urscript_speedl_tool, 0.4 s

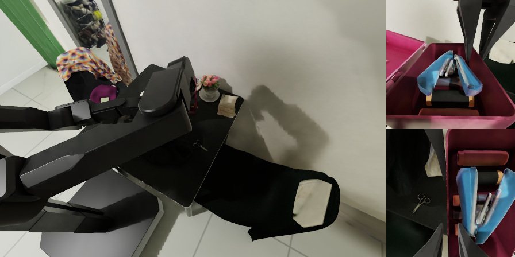R -34 596 483, -7 100 4, -5 -4 100, 18. L -103 632 519, 99 9 7, 7 0 -100, 86. Camera 805, 0 85 52, 100 0 0

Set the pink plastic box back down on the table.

speedl(in_tool([-0.001, 0.000, 0.002, 0.00, 0.00, 0.00]), a=5) # right
rq_move(209) # right
speedl(in_tool([0.000, 0.000, 0.000, 0.00, 0.00, 0.00]), a=5) # left
rq_move(102) # left
